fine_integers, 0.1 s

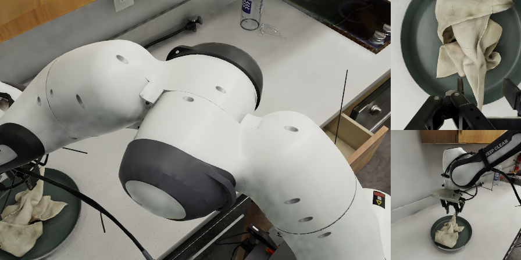R 662 209 321, 2 1 -100, 96 26 2, 54. Camera 41 302 1113, 42 -46 -78, -74 -67 0
66197,20886,32146,19020,24893,238,5384

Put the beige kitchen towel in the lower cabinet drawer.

66590,20354,29105,19087,24815,320,5999
